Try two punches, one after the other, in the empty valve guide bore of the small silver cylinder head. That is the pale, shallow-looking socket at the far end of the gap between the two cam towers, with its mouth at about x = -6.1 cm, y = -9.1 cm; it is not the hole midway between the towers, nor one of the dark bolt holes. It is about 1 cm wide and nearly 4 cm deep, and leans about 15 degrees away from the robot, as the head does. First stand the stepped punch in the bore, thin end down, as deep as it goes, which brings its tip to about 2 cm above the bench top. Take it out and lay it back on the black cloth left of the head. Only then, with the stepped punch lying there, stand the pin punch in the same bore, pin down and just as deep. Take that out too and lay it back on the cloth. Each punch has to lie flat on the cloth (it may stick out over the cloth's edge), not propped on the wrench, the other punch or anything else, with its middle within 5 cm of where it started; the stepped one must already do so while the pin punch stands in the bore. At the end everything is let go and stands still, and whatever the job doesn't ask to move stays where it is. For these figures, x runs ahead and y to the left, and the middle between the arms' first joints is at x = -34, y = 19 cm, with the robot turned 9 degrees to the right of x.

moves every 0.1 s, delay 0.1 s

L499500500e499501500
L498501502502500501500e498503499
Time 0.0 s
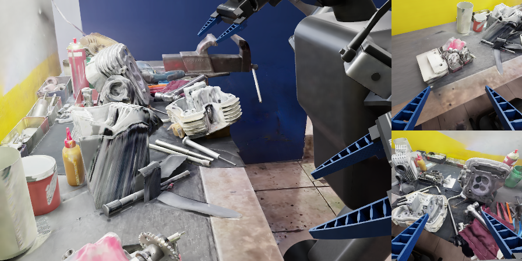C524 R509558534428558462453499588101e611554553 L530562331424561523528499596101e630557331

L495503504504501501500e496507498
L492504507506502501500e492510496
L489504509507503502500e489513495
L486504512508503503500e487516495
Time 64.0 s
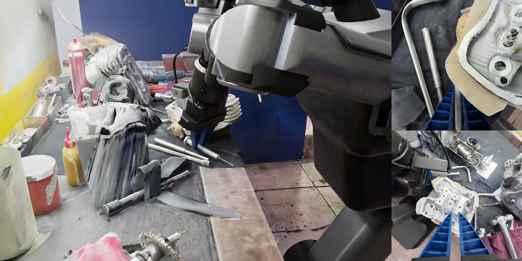C524 R505565500472590466424500565011e572526559 L501612462481595526576497565019e520530381

hold
hold
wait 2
L503494497
L505488494
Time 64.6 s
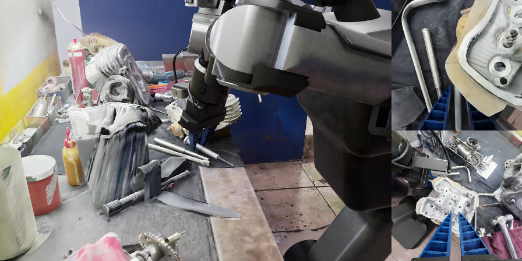C524 R505565500472590466424500565011e572526559 L501611462481595526576497565025e521529380

L509474487
L515463480
L517460477
L519462476
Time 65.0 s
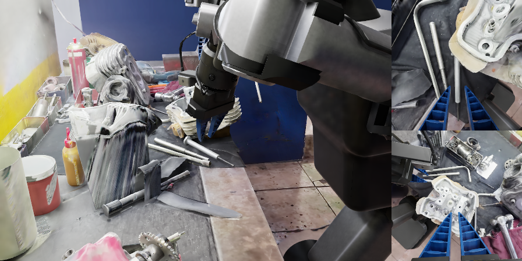C524 R505565500472590466424500565011e572526559 L507598454482595526576497565025e524523373

L517468478
L515472482
L508485490
L501495498
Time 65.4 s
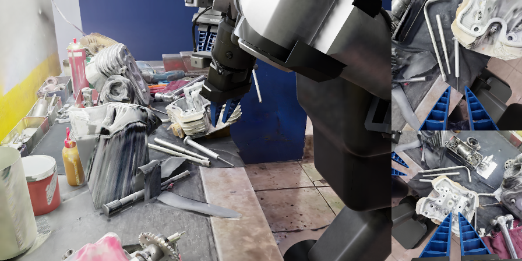C524 R505565500472590466424500565011e572526559 L513589447482595526576497565025e528517365

hold
hold
hold
hold
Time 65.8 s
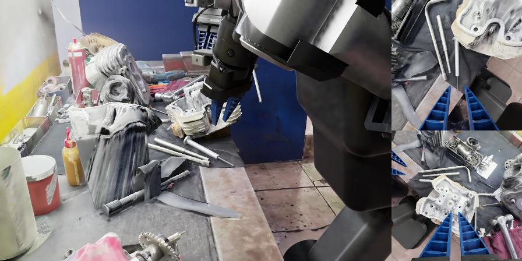C524 R505565500472590466424500565011e572526559 L513588447481595526576497565025e529516364

hold
hold
hold
hold
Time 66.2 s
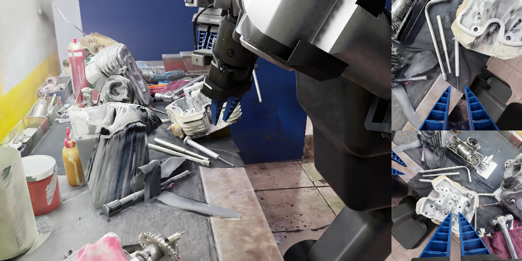C524 R505565500472590466424500565011e572526559 L513588447481595526576497565025e529516364

hold
hold
hold
hold
